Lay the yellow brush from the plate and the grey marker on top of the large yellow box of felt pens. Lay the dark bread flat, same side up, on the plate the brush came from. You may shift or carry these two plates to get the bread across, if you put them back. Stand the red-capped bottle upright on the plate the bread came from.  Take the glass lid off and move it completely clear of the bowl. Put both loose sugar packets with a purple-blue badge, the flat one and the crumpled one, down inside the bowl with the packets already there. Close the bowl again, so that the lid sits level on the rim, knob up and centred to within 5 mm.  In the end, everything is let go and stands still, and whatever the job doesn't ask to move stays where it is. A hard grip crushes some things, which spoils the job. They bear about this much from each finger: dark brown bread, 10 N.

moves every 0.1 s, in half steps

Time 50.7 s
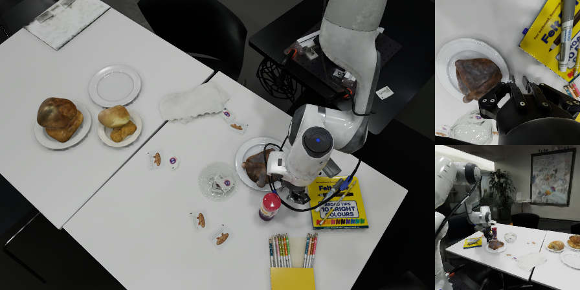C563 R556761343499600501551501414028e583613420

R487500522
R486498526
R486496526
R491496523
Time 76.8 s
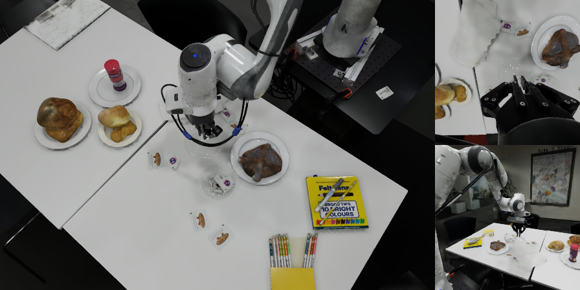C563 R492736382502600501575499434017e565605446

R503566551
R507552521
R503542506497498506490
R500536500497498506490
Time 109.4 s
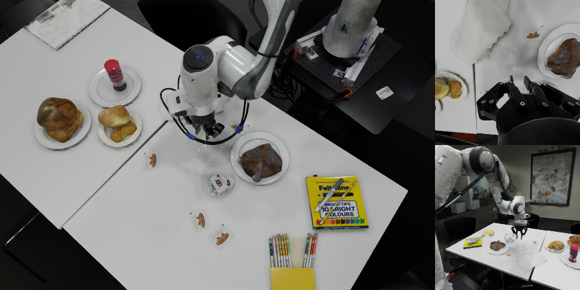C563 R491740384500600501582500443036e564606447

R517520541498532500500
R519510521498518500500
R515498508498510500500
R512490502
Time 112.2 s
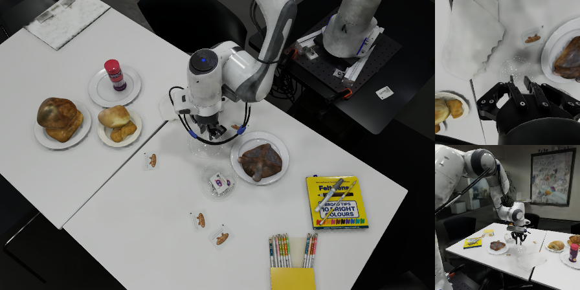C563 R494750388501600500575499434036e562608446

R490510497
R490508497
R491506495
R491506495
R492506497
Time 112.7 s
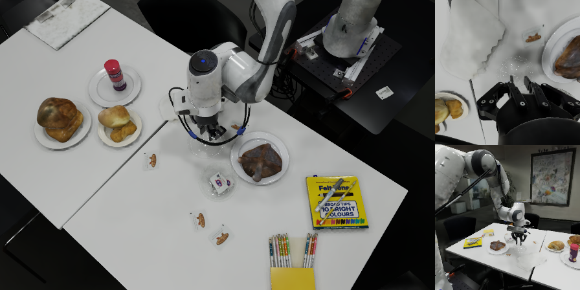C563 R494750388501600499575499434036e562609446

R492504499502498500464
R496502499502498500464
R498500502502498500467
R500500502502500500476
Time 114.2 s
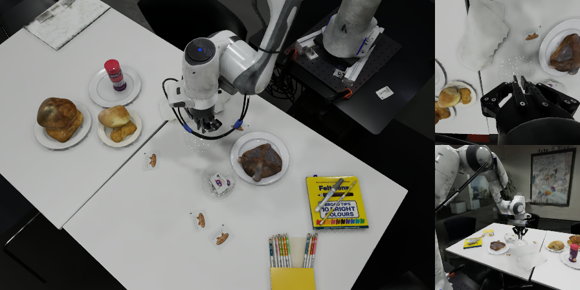C563 R491737387498600501576502435017e566603447

R521452507
R523472509497502494490
R523482509497502494490
R521480507497500494490
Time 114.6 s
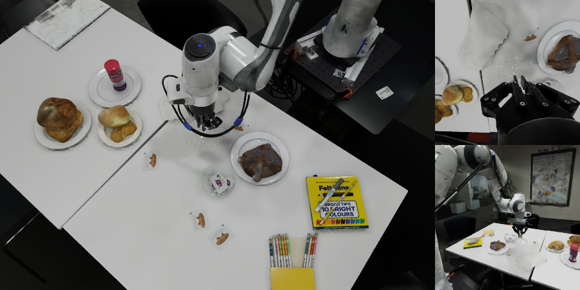C563 R491735387499600501576502435017e567602448

R520478505
R516478504
R511480506
R507488505
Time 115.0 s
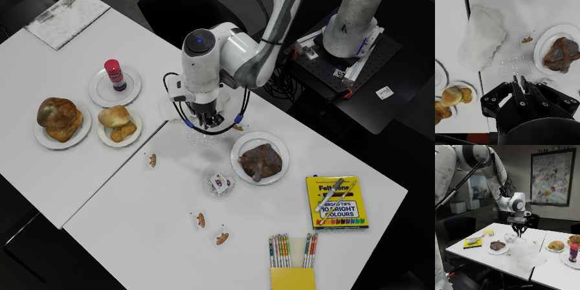C563 R493732388501600500576499435017e568600450

R503496504
hold
R500506498
R498504498
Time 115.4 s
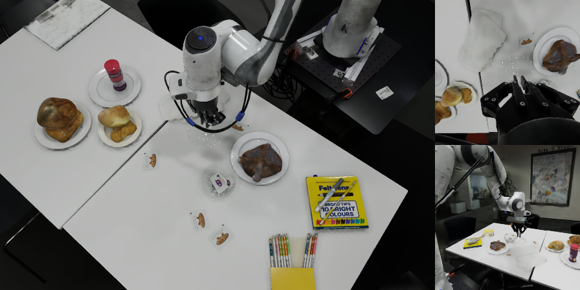C563 R494732388501600500576499435017e569599450

R497504496
R495504495
R495502495
R495502495
R495502495
R495502495
R503494476
R512486455
R522480408
R531476371
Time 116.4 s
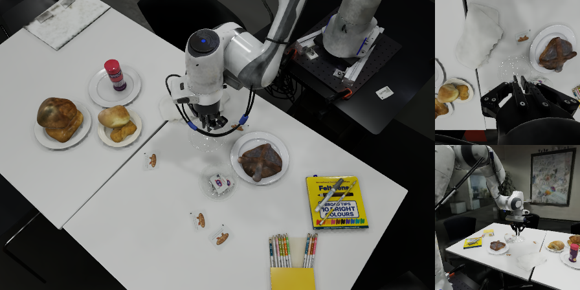C563 R496729382501600499577499436017e569600448

R536482339
R536492323
R523508344504506501490
R510522366506506501490
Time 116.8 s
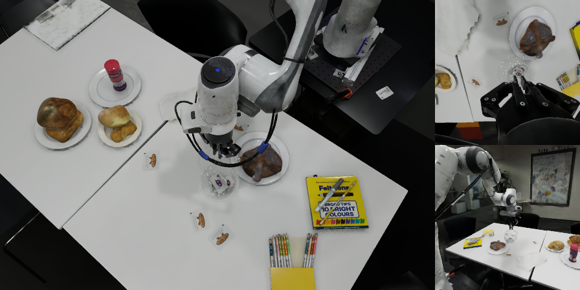C563 R504726357501600497577497437017e570604440

R495540413506506503490
R485550446506504503490
R483548480506504503490
R484540498506504503490
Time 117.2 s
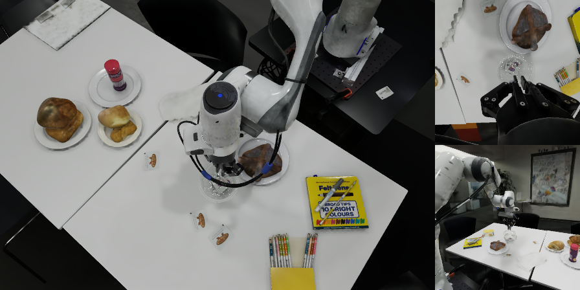C563 R505732348503600498577496436017e568611434

R485524504505504505490
R488512502505504505490
R486504500505504507490
R486504500505504507490
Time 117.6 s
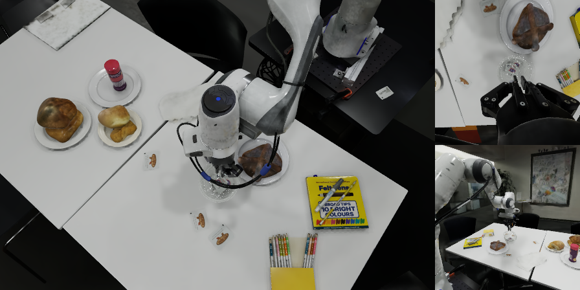C563 R505733349503600498577496436017e567612433

R488504500505504507490
R490506501505504507490
R492506501503502504490
R494506499
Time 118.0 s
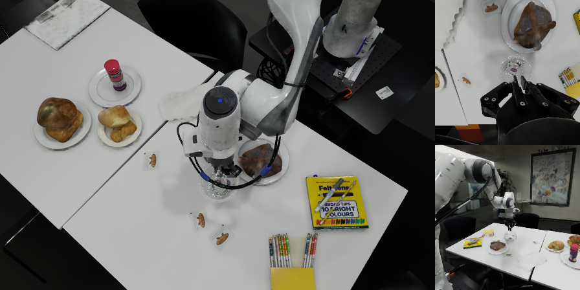C563 R504734349501600500576499435017e568613433

R496504499
hold
hold
hold
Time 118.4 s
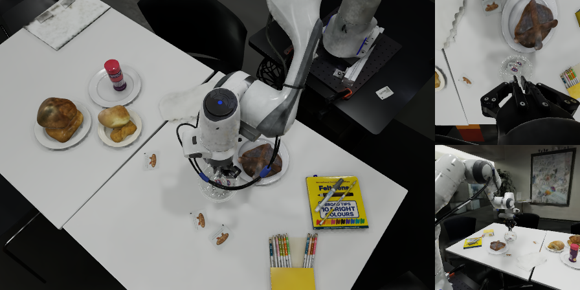C563 R503734349500600500576500435017e567613433

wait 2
R500506500
R498514498
R498518498
R498522498
R500522500
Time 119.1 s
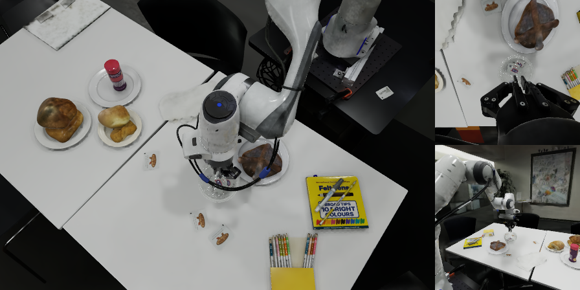C563 R503736349501600501576500435017e567614432

R500520500
R498514498
R499508496
R498508498
R498508498
R498508498
R498508498
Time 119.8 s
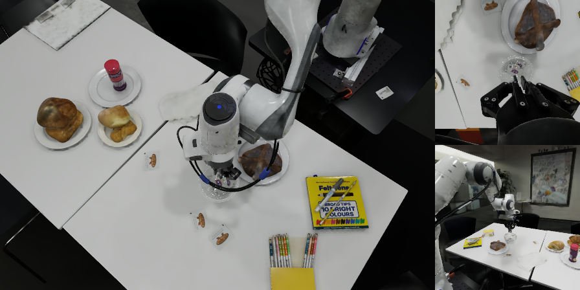C563 R504738349501600501576500435017e567615432

R498508500
hold
hold
hold
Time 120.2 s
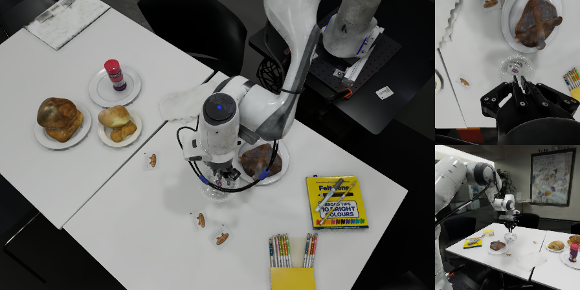C563 R503738349500600500576500435017e566615432

R504502503
R504500503
R504500503
R504500503
R504500503
R504500503
R504500503
R504500503500500500517
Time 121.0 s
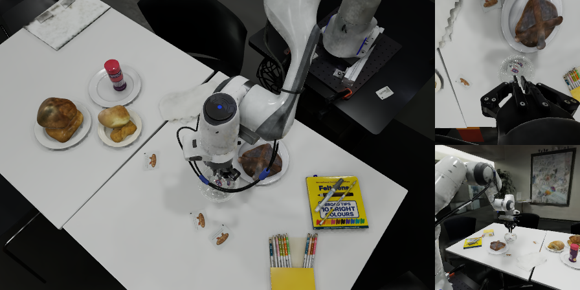C563 R503738349500600500576500435017e566615432

R504500503500500500517
R504500503500500500517
R500498502500500500510
R500474502
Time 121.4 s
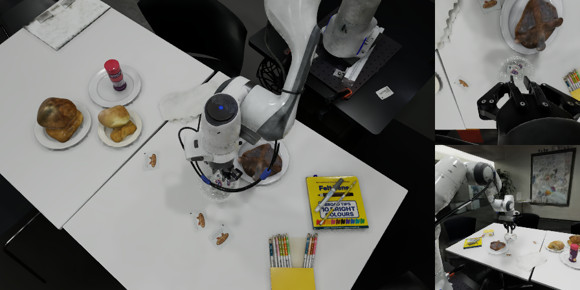C563 R504739349501600500576500435034e567615432

R501452506
R503424506
R505404509
R505406507
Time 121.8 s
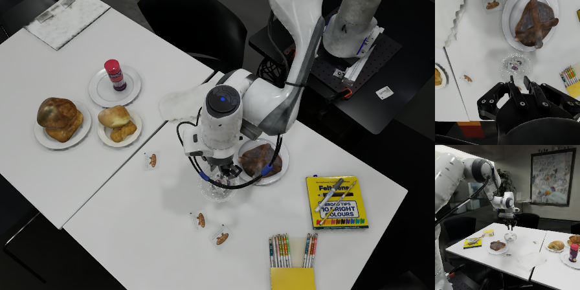C563 R503731348498600499576501435034e568611433

R505416505505502495500
R509446505503502492500
R512470502503502492500
R512488500501502492500
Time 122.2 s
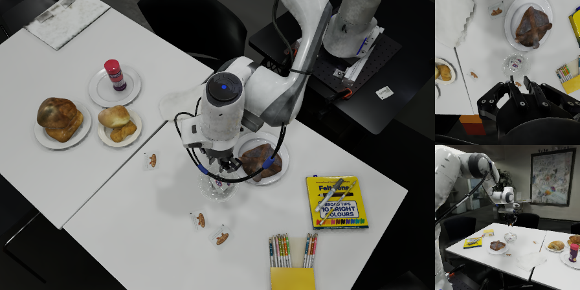C563 R502723349497600499576502435034e571607435

R512496500501502492500
R512496500501502492500
R512496500501502492500
R508496497501500494500
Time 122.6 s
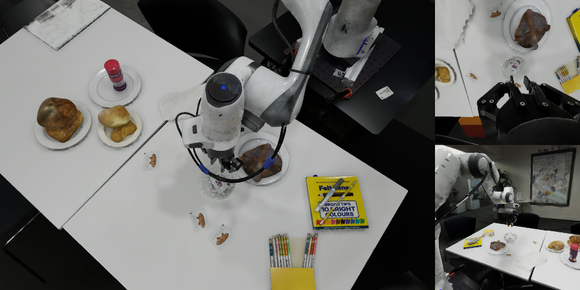C563 R503723349499600500576501435034e571607435

R503494496
R499494496
R496496497
R494498499
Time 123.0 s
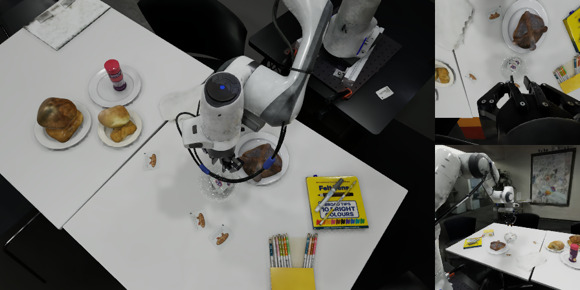C563 R504722349500600500576500435034e571607435

hold
hold
R500504498
R500504498
